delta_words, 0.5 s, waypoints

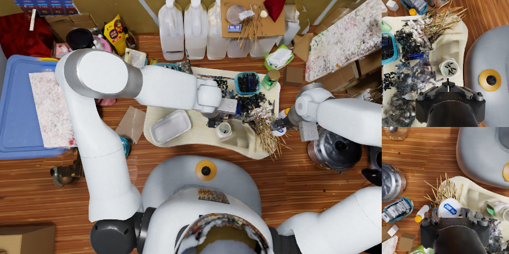R 350 960 225, 0 100 0, -99 0 -11, 56. L 105 990 255, 20 98 -4, -19 0 -98, 4. Camera 1128, 0 97 24, 100 0 0

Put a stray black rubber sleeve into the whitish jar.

R right 0 tipaway 0 close 41 L right 35 down 13 near 14 tipaway 0 close 3
